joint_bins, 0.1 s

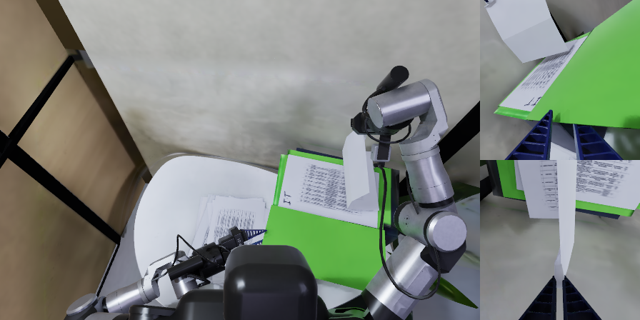R joints -113 -68 60 -58 -83 103 111, 526 -340 532, 33 -11 -94, 7 99 -10, 9. L joints -11 52 -44 -137 31 12 117, 286 -55 308, 41 -91 -8, -80 -31 -52, 24. Camera -12 19 1306, 50 0 -87, 0 -100 -1

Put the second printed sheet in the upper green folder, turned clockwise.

131 132 128 128 126 127 139 0 128 128 128 128 128 128 128 58
